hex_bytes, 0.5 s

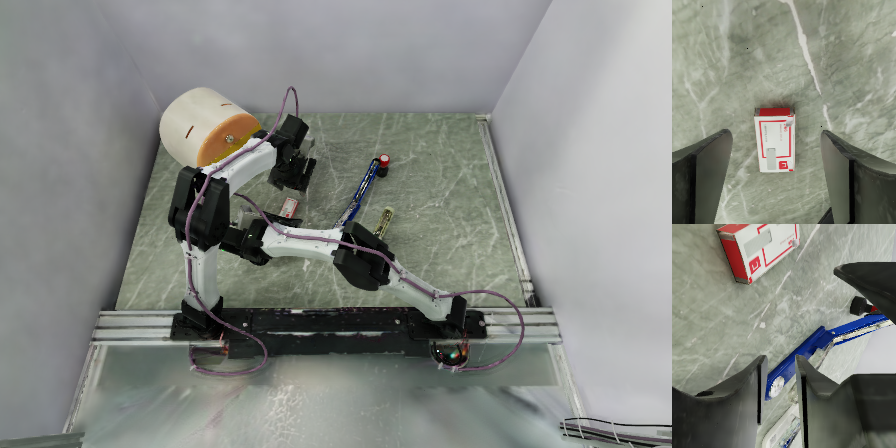R -105 877 455, 20 57 80, 31 -81 50, 22. L -119 872 573, 12 94 31, 94 -1 -33, 64. Camera 936, 1 89 46, 100 -1 0

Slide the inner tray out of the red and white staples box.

8FE78A87E7AA8B6678C068157FD80080480F800413
